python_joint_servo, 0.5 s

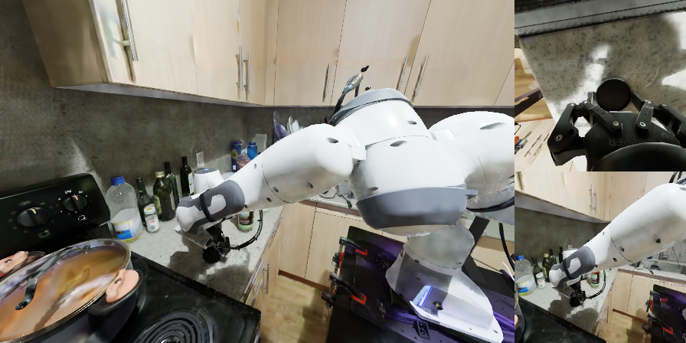R joints 67 65 -54 -96 62 126 74, 613 231 5, 0 0 -100, 100 4 0, 87. Camera 214 563 523, 50 -80 -33, -84 -54 2
arm.servo_j([1.162, 1.126, -0.947, -1.682, 1.078, 2.196, 1.300])
arm.gripper.move(0.087)

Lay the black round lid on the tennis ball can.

arm.servo_j([1.165, 1.123, -0.948, -1.687, 1.077, 2.196, 1.299])
arm.gripper.move(0.044)
